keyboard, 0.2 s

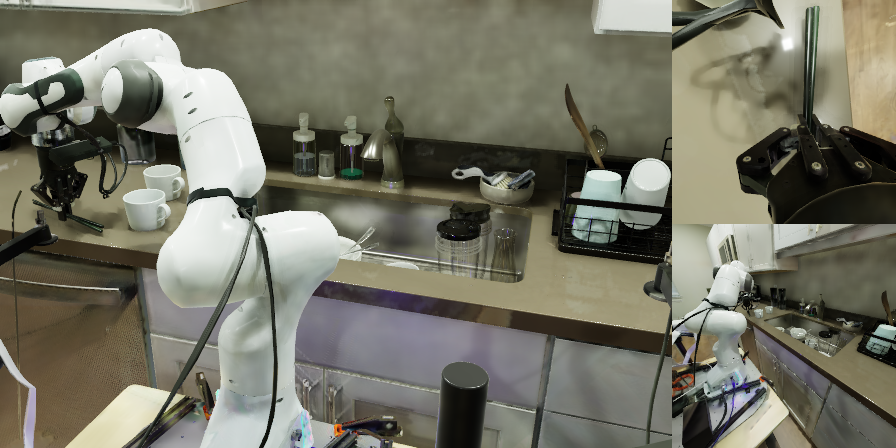R -613 581 1375, -1 100 -2, -54 -2 -84, 12. Camera 604, 0 40 92, 100 0 0

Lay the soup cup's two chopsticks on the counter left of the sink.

> x11
